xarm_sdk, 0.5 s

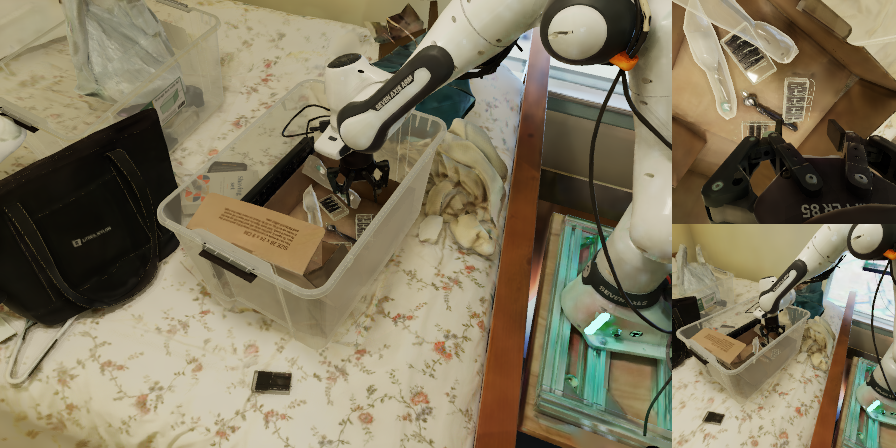R 545 -80 112, -17 8 -98, -90 -42 12, 58. Camera 282 707 994, 25 -60 -76, -93 -38 -1
arm.set_servo_cartesian([544.6, -80.4, 112.3, 173.0, 8.1, -65.9])
arm.set_gripper_position(566)

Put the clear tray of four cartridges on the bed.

arm.set_servo_cartesian([545.7, -86.2, 88.1, 174.0, 9.2, -66.3])
